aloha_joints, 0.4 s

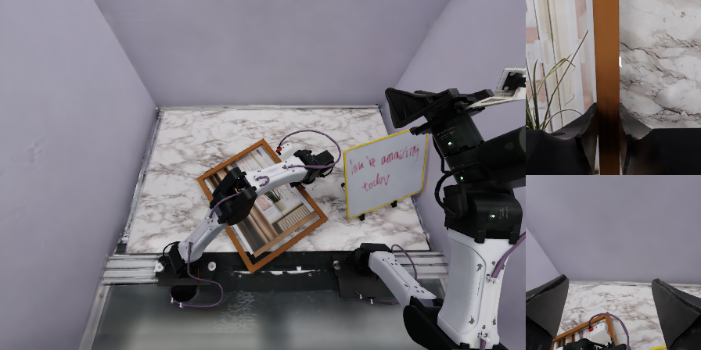R joints -2 50 86 -20 -18 23, 247 -249 544, 93 27 26, 34 -89 -31, 87. L joints -58 137 120 -66 -38 -91, 328 -76 58, 58 24 -78, 53 -84 14, 20. Camera -112 42 853, 49 -1 -87, -1 -100 0
[-1.013, 2.391, 2.092, -1.144, -0.657, -1.588, 0.23, -0.040, 0.865, 1.493, -0.357, -0.313, 0.399, 1.00]

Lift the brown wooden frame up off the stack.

[-1.020, 2.079, 1.841, -1.037, -0.667, -1.596, 0.00, -0.040, 0.865, 1.493, -0.357, -0.313, 0.399, 1.00]
